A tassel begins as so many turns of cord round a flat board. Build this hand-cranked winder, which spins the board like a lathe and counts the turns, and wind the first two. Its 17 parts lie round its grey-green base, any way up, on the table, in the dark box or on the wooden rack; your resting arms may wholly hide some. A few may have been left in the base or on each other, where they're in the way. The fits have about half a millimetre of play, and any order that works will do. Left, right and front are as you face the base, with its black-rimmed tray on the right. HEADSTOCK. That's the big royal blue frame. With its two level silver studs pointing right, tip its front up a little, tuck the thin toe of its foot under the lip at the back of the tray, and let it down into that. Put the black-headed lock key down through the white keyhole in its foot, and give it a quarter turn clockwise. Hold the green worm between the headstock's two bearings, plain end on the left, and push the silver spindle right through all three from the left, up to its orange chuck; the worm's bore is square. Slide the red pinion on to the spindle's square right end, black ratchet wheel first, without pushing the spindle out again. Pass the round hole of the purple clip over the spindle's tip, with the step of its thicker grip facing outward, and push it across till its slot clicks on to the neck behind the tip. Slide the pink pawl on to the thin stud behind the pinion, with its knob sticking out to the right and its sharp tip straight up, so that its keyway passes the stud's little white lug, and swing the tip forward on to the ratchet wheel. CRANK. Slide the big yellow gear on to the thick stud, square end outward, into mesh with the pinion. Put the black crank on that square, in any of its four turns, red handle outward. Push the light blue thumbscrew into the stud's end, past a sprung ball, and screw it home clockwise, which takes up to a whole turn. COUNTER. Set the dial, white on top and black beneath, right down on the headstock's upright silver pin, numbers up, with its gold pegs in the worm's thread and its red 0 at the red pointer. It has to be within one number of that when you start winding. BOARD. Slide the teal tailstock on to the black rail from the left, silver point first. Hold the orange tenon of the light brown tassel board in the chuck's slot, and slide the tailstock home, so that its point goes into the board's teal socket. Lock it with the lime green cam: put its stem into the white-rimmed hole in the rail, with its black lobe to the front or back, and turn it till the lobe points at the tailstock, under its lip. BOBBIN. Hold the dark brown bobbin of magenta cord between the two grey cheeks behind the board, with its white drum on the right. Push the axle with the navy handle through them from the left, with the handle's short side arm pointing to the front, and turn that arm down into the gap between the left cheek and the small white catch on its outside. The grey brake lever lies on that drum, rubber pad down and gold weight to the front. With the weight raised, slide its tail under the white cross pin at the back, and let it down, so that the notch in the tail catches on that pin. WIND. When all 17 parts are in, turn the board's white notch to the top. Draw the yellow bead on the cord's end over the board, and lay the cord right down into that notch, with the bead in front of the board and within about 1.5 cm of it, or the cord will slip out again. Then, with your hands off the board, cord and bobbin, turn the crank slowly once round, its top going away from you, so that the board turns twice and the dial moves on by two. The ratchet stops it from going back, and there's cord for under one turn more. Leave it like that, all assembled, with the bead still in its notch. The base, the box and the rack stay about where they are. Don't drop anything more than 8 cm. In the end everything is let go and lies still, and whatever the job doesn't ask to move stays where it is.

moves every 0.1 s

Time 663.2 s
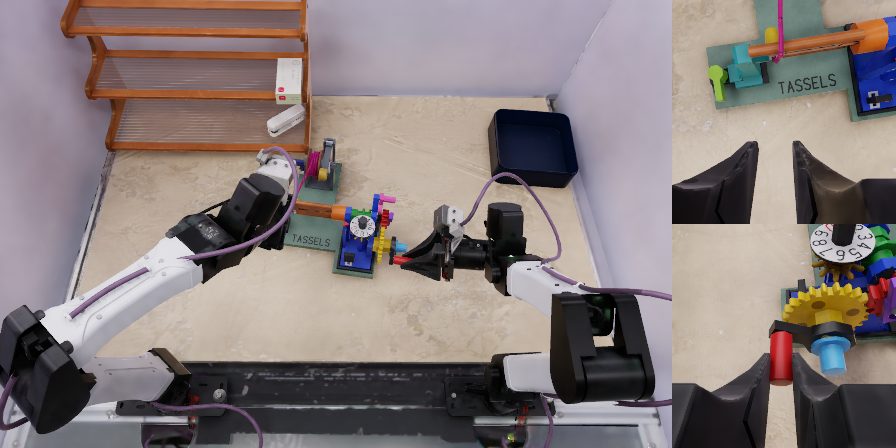C561 R536717346403520517518507598015 L477701358523568570595500469027

R502482514510500502490
R502482514511500502490
R502482514511500502490
R502483513511499502490
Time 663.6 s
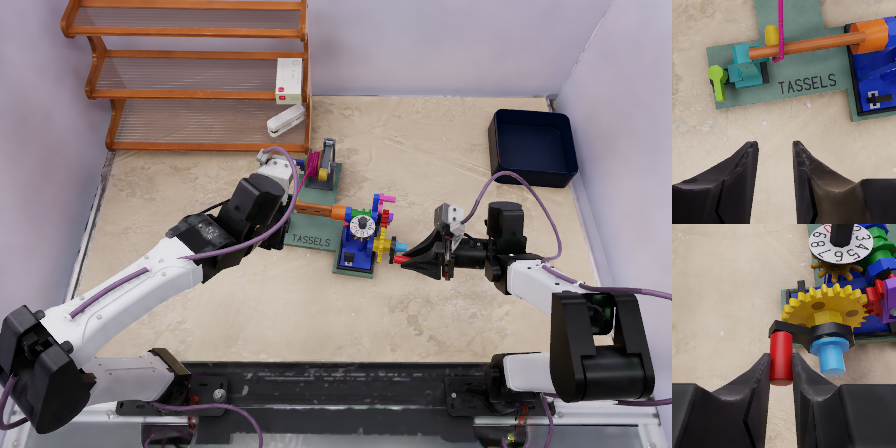C561 R536715348403519517518505598015 L477701358523568570595500469027

R502484513510499501490
hold
R497505490498498500490
R497505490497498501490
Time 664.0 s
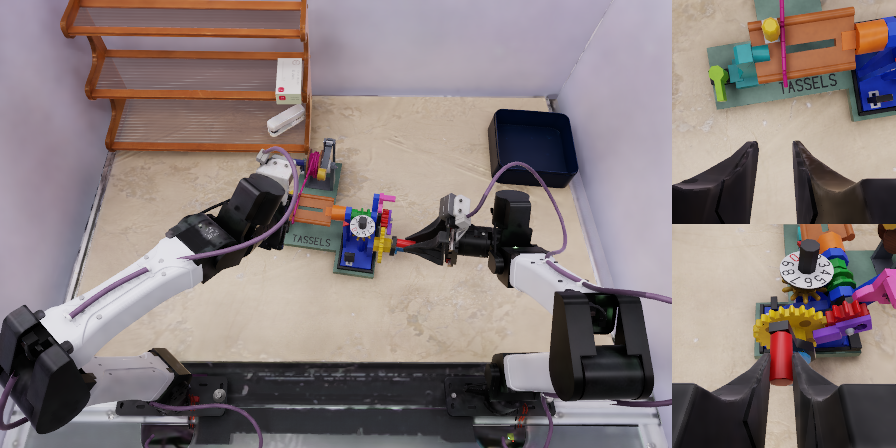C561 R537712352404517520519496598015 L477701358523568570595500469027

R497506490496498501490
R497506490496498501490
R497506490496498501490
R498505490496499501490
R498505490496499501490
R498505491496499500490
